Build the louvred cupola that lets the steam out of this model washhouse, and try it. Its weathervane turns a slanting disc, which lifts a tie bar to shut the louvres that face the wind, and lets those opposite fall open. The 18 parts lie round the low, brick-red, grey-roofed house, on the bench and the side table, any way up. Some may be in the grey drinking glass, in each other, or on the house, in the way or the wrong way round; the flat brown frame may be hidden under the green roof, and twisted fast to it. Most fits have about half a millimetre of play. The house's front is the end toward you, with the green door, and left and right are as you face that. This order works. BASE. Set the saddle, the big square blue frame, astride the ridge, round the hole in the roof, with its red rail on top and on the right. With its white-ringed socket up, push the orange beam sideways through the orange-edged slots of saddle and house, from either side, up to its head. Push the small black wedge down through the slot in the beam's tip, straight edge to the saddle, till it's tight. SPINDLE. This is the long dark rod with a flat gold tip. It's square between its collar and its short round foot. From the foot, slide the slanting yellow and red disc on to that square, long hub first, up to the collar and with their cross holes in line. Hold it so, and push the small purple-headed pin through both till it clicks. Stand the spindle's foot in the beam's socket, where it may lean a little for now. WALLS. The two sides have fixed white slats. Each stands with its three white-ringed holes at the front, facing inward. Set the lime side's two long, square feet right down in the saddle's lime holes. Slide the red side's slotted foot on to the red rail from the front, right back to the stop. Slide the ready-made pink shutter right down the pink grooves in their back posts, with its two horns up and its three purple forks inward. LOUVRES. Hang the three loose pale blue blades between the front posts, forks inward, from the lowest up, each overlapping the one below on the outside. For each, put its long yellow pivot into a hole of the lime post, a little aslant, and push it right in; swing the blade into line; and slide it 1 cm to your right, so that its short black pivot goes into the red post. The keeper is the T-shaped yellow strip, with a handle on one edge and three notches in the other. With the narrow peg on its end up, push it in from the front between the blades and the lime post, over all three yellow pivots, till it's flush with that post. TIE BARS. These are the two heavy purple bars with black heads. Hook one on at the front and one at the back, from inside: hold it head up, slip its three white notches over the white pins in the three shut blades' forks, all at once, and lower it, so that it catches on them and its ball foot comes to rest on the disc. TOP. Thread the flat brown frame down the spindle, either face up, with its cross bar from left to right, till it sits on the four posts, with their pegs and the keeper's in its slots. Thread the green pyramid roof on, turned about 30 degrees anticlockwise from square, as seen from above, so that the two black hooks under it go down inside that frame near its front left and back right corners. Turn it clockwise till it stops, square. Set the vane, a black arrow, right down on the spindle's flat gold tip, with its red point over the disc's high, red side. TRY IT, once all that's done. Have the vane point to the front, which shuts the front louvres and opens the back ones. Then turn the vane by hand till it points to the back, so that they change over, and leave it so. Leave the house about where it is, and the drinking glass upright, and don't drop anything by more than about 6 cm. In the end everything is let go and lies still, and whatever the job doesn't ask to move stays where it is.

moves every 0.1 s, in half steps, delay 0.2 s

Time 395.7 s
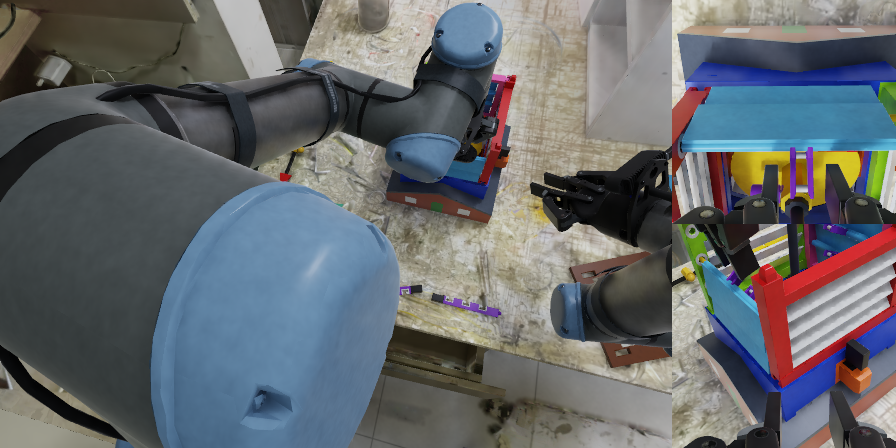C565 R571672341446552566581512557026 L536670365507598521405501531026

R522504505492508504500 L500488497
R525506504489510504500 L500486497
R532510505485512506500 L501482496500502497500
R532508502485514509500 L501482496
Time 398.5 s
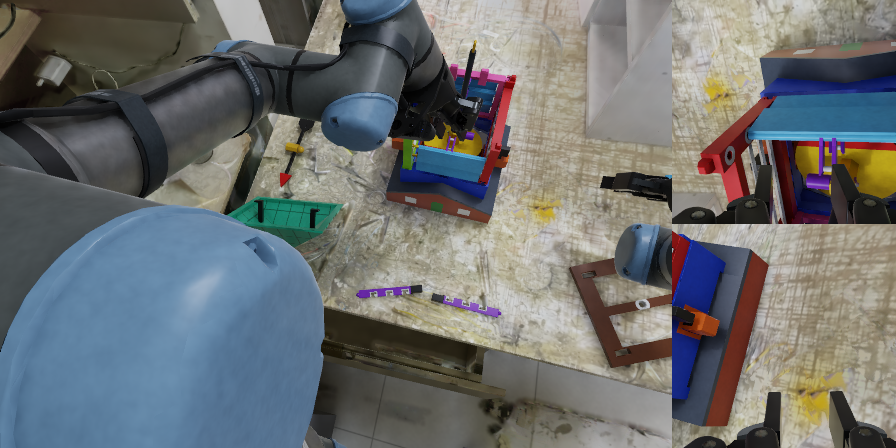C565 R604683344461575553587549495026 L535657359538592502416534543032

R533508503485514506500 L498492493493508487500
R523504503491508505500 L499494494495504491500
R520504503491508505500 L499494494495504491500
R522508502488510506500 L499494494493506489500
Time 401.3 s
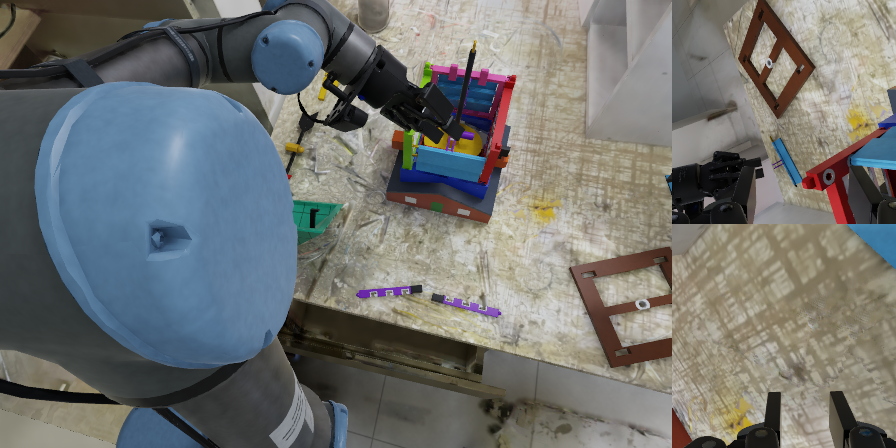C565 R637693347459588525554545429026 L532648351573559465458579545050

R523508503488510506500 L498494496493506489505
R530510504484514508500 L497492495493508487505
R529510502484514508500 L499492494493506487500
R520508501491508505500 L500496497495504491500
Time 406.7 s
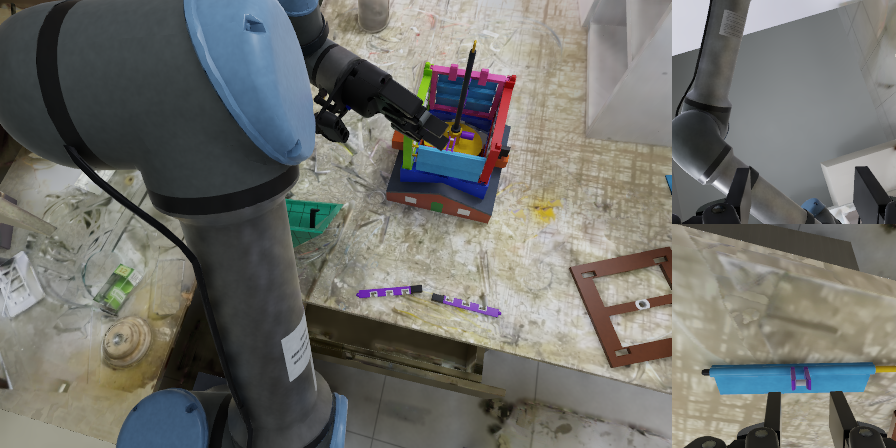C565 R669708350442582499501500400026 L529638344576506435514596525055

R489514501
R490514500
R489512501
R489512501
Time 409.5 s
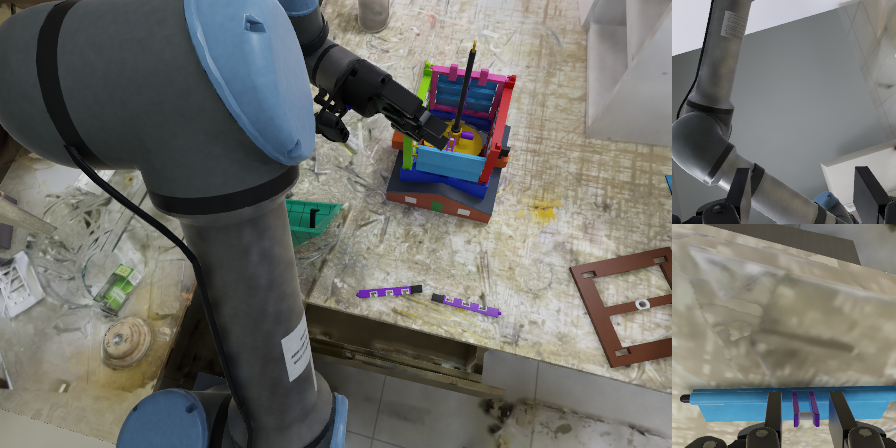C565 R663716350442582499502499400013 L529638344576506435514596525055

R500500500500500500487
R501500498500500500488
hold
hold
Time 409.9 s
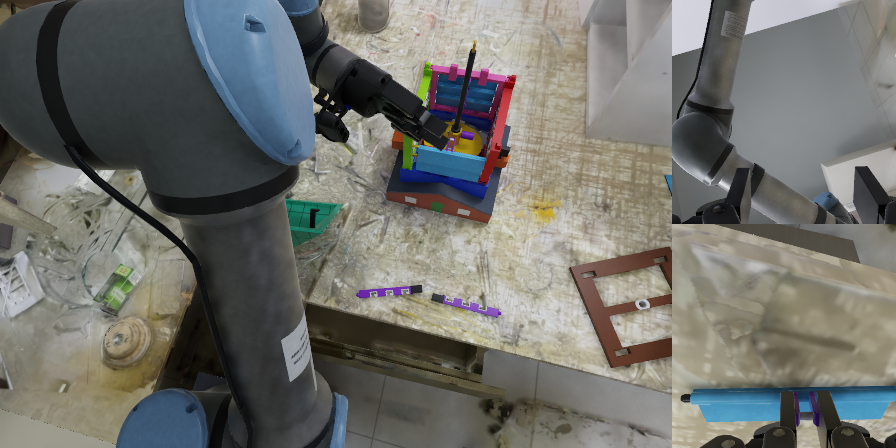C565 R662716350442582499501499400013 L529638344576506435514596525055

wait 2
R500490500
R500478500
R500460500
R499452502
R497448500
R494450501503498500490
R480452499510490497490
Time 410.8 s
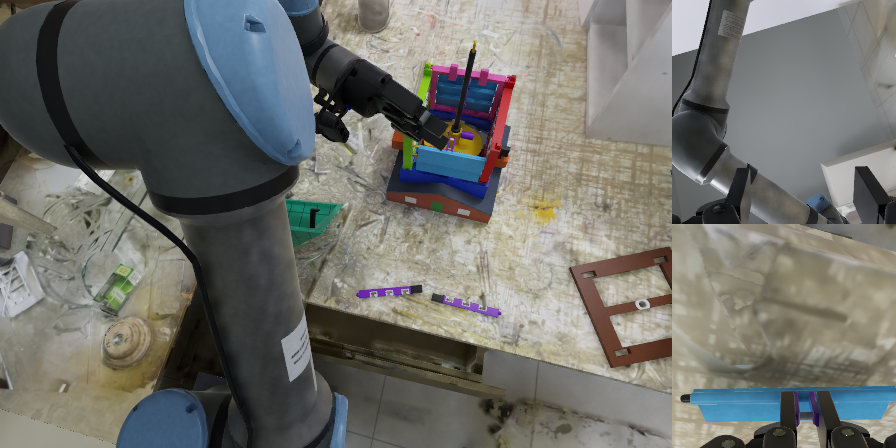C565 R662708350442581499501499400013 L529638344576506435514596525055

R466456498517482498490
R461466497518480497490
R468476498517482498490
R470482499514484498490
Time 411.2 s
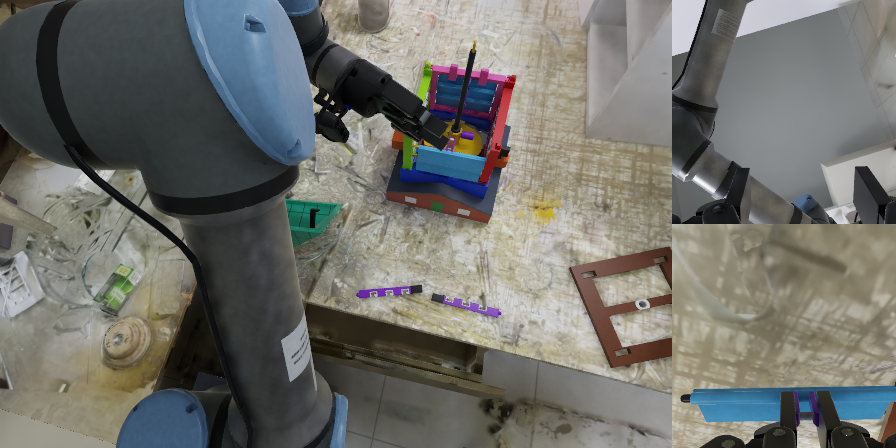C565 R658701349443582500510507401013 L529638344576506435514596525055

R470480499514484498490
R477484500510488497490
R478484498512488497490
R476484498512488497490
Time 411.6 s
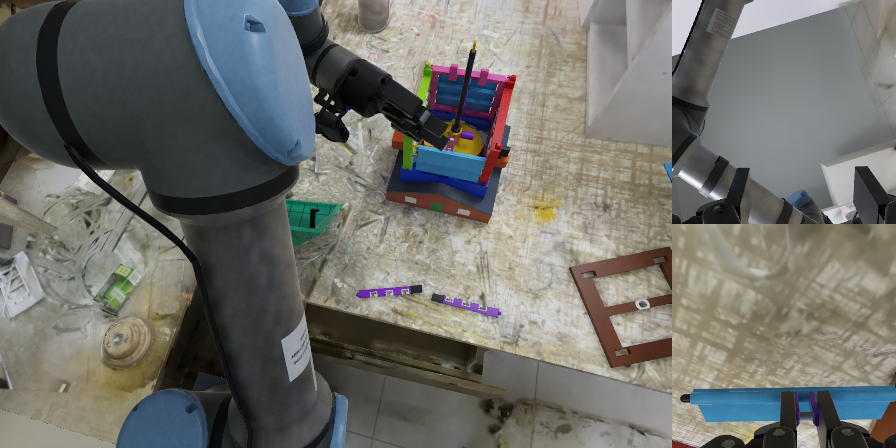C565 R653698348444583501520515403013 L529638344576506435514596525055

R470480499514484498490
R470480499512484497490
R477484500511488499490
R477484500511490499490
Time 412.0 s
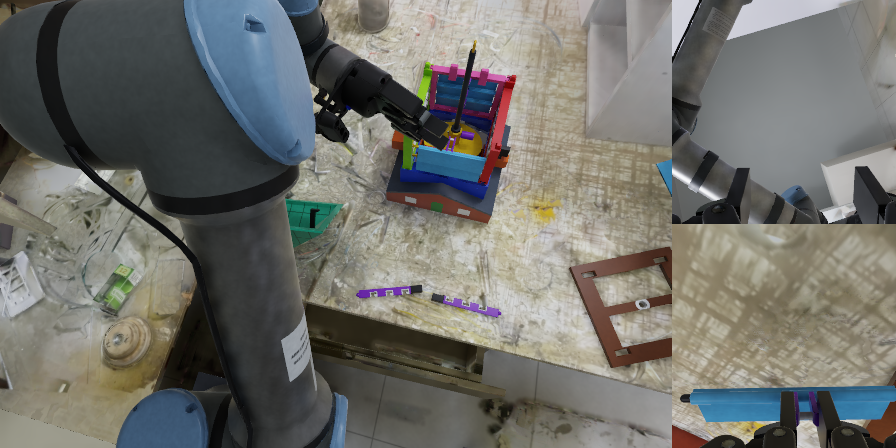C565 R648696348445583503528522407013 L529638344576506435514596525055

R476484498511488499490
R471480498514484498490
R471480498515484497490
R477484500511488499490
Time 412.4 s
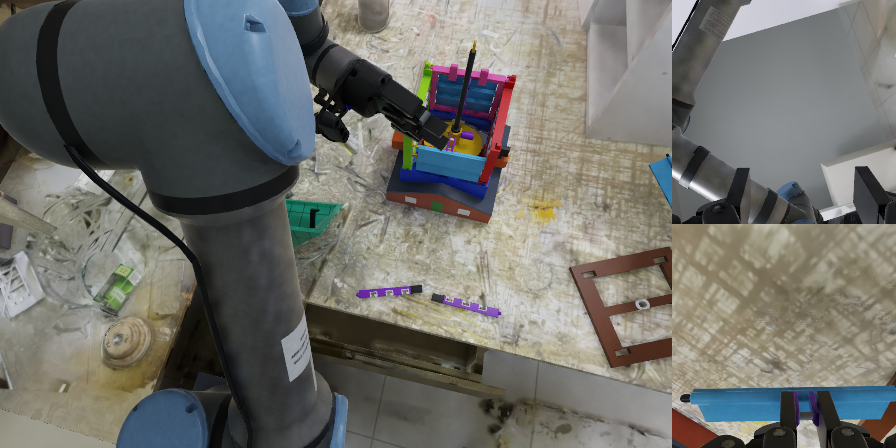C565 R644693347445584505536528411013 L529638344576506435514596525055

R476486498510488497490
R474484500511488499490
R470480499515484497490
R470480499515484497490
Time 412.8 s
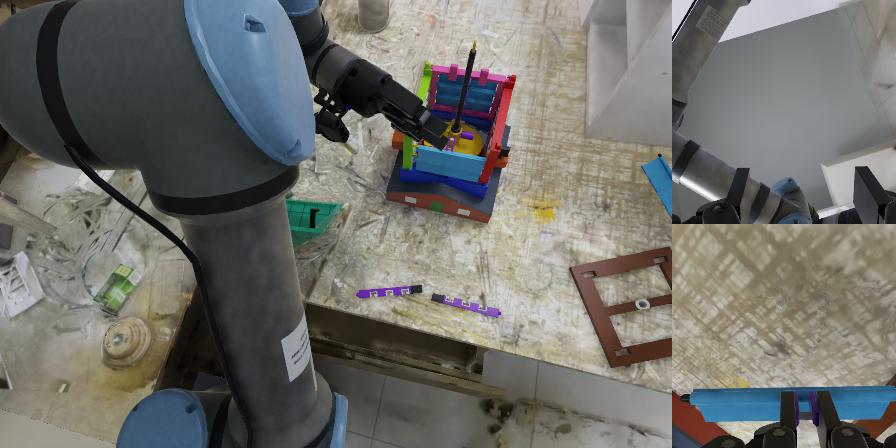C565 R640691346446584506543534416013 L529638344576506435514596525055

R478486498510488497490
R478486498510488497490
R476484498511488499490
R468480498514484498490
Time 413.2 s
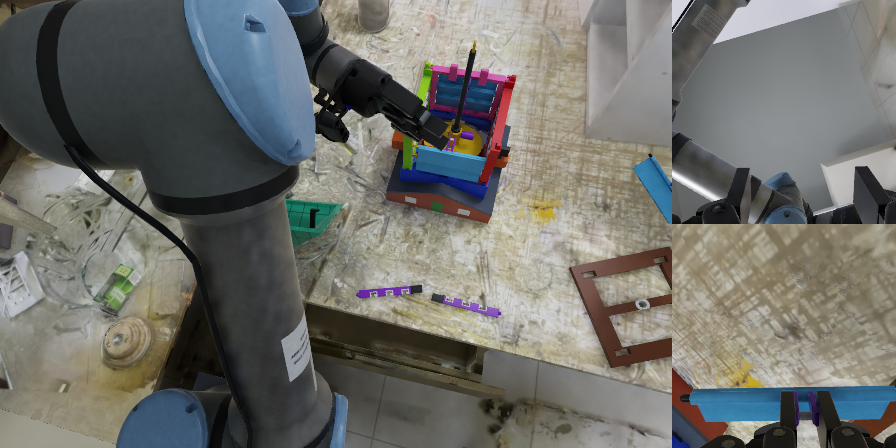C565 R636689345447584508550539423013 L529638344576506435514596525055

R470480499514484498490
R477486500511488499490
R477486500511488499490
R476484498511488499490
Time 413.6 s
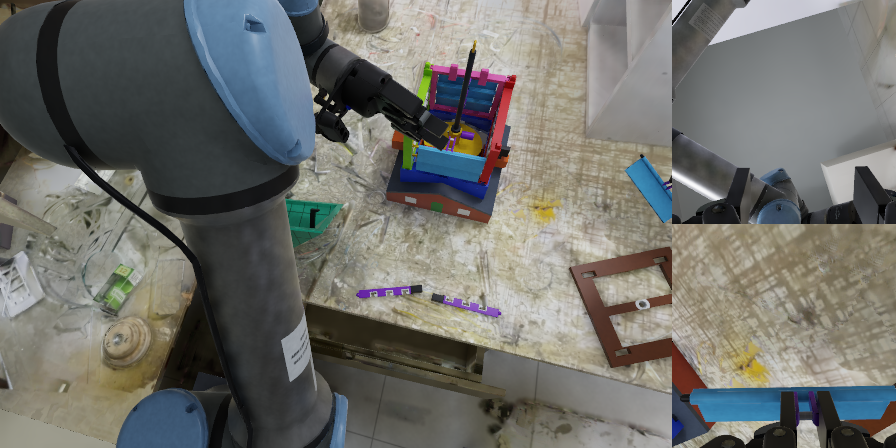C565 R631686345447584510558544431013 L529638344576506435514596525055

R470480496514484496490
R470480496514484496490
R478486498510488497490
R478486498511488499490
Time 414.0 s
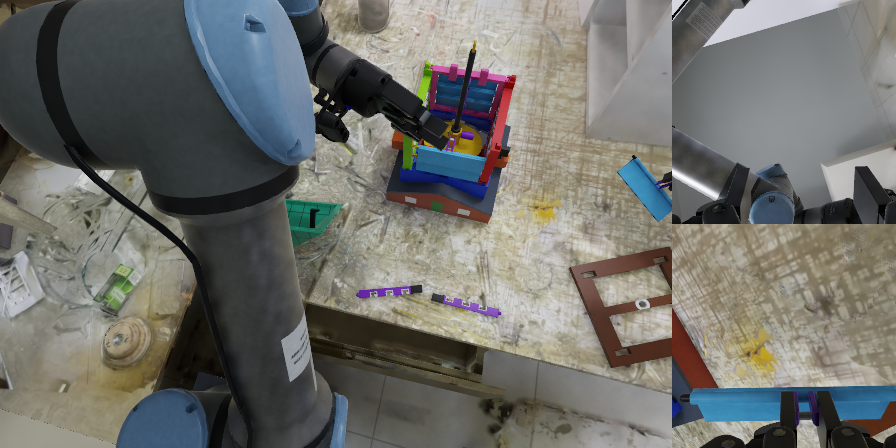C565 R626683344447584511564548440013 L529638344576506435514596525055

R476484498511488499490
R468480498514484498490
R470480499514484498490
R477486500511488499490
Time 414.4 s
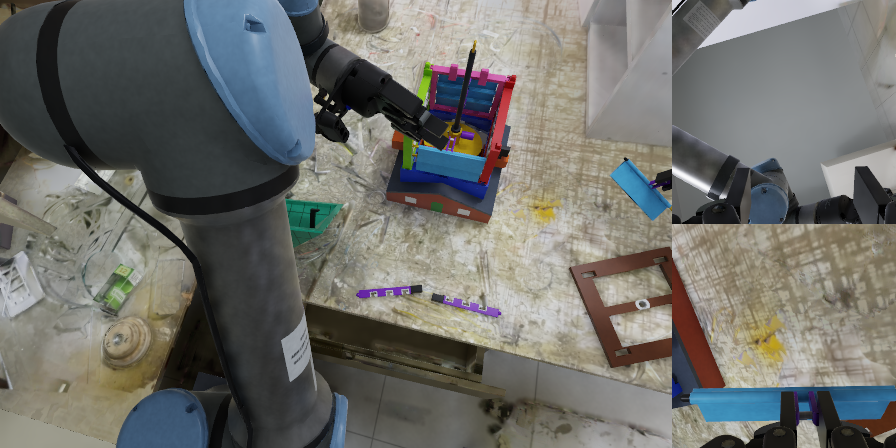C565 R622681343447584513569551449013 L529638344576506435514596525055

R478486498510488497490
R476486498511486499490
R470482496515484497490
R468480498515484497490
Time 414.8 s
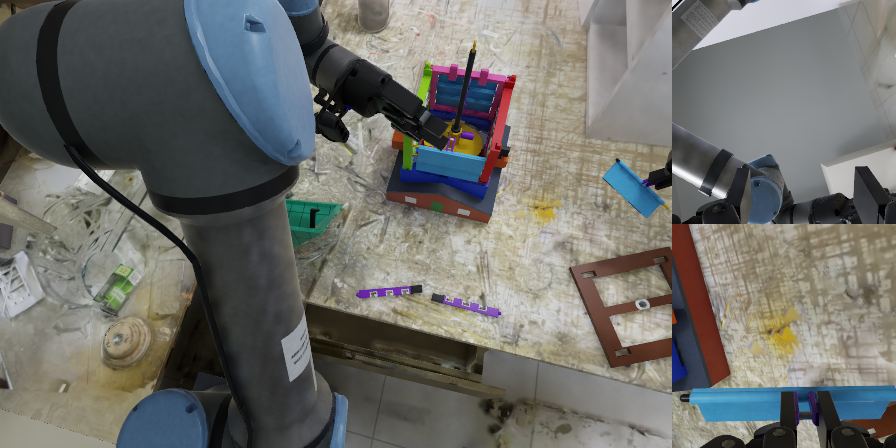C565 R618679343447584514574554459013 L529638344576506435514596525055

R477484497510488497490
R478486498510488497490
R476486498511488499490
R468482498514484498490
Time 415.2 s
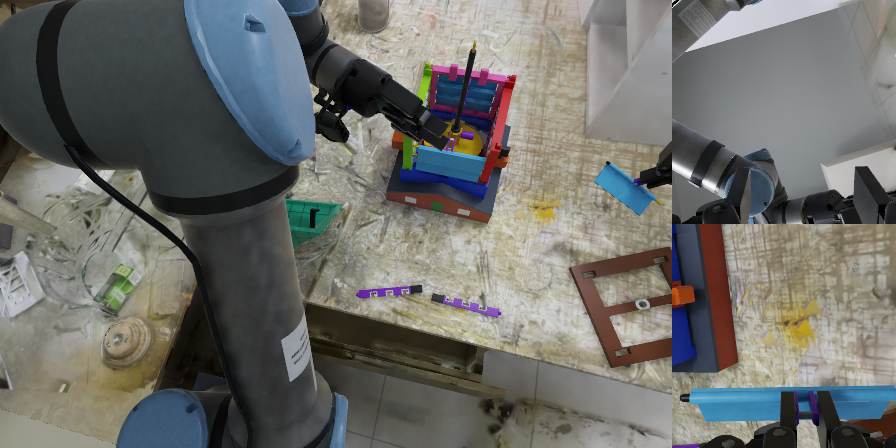C565 R613676342447583516577555469013 L529638344576506435514596525055

R468480498514484498490
R477486497510488497490
R478486498511488499490
R477484497511488499490
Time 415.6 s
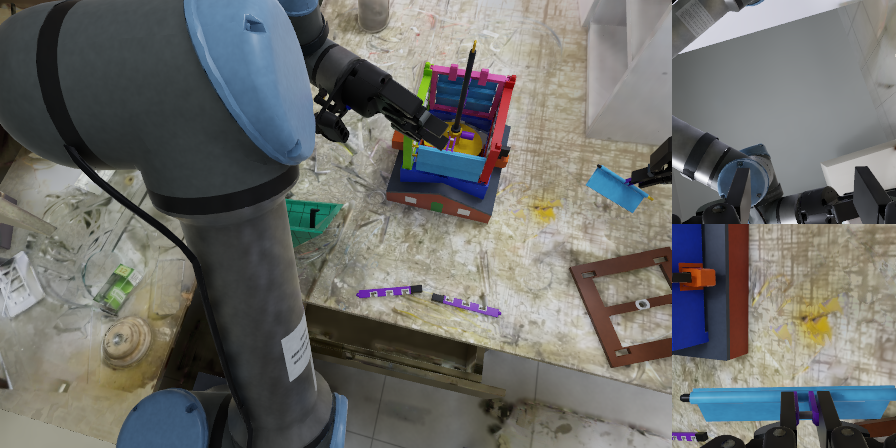C565 R608673341447583518581556481013 L529638344576506435514596525055

R470480496514484498490
R468480498514484496490
R477486500510488497490
R478486498511488499490
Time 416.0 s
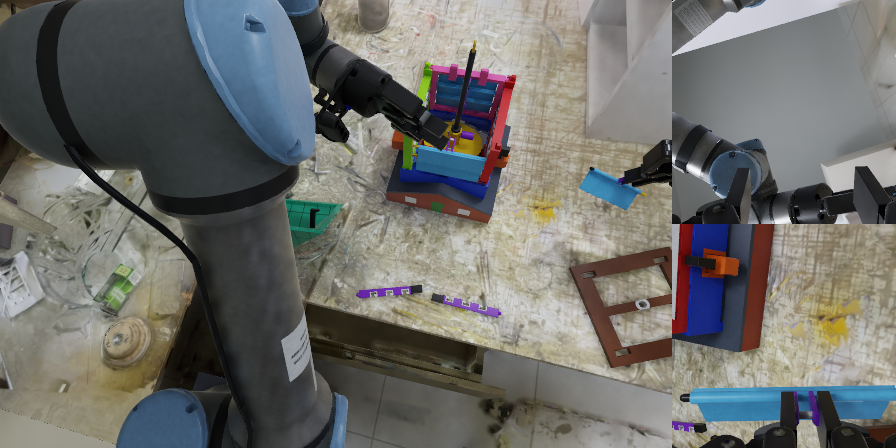C565 R604671340446582519582556492013 L529638344576506435514596525055

R477486497511488499490
R470482496515484497490
R470482496515484497490
R477486497511488499490
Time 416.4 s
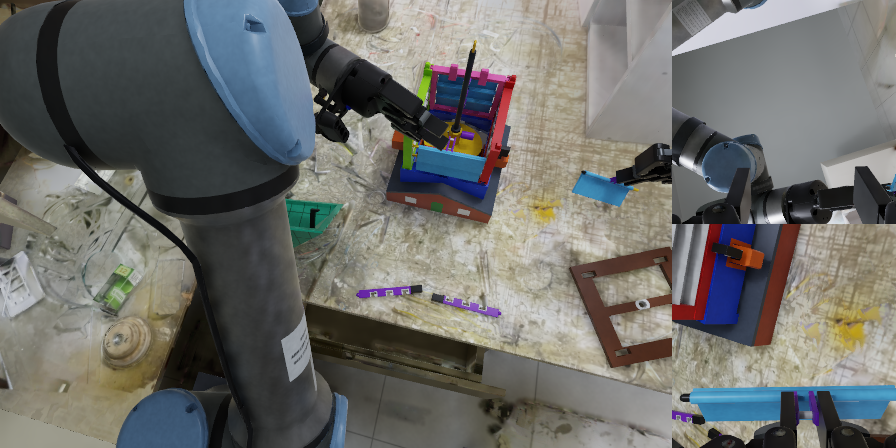C565 R600669340446581520584555503013 L529638344576506435514596525055

R477486497511488499490
R474484497511488499490
R470482496514484498490
R470482496512484497490
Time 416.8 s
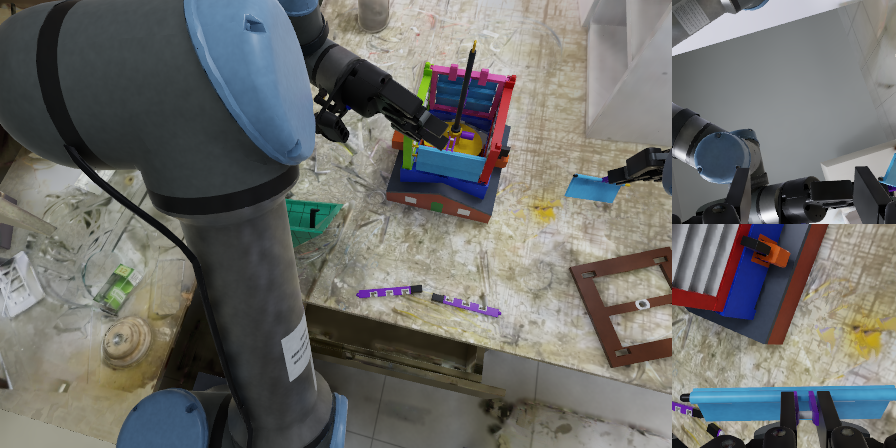C565 R596666339445581522583553514013 L529638344576506435514596525055

R478486498510488497490
R477486500510488497490
R476486498512488497490
R468482495515484497490
